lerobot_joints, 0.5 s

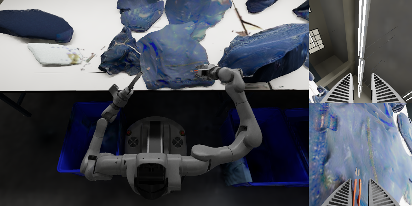R joints -30 -75 -31 -103 8 -13 66, 667 -303 50, 67 36 -65, 70 -1 71, 33. L joints 89 35 -2 -123 -108 21 -22, 522 82 187, 53 -63 57, -72 3 70, 39. Camera -154 -37 990, 51 3 -86, 1 -100 -3
{"right_j1.pos": -29.7, "right_j2.pos": -75.4, "right_j3.pos": -31.1, "right_j4.pos": -102.9, "right_j5.pos": 7.8, "right_j6.pos": -13.0, "right_j7.pos": 65.9, "right_grip.pos": 28, "left_j1.pos": 88.6, "left_j2.pos": 34.5, "left_j3.pos": -2.4, "left_j4.pos": -123.3, "left_j5.pos": -108.4, "left_j6.pos": 20.7, "left_j7.pos": -21.9, "left_grip.pos": 33}

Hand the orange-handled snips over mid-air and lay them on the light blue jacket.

{"right_j1.pos": -29.4, "right_j2.pos": -82.3, "right_j3.pos": -25.2, "right_j4.pos": -115.0, "right_j5.pos": 9.9, "right_j6.pos": -32.1, "right_j7.pos": 67.1, "right_grip.pos": 28, "left_j1.pos": 88.6, "left_j2.pos": 34.5, "left_j3.pos": -2.4, "left_j4.pos": -123.3, "left_j5.pos": -108.4, "left_j6.pos": 20.7, "left_j7.pos": -21.9, "left_grip.pos": 34}
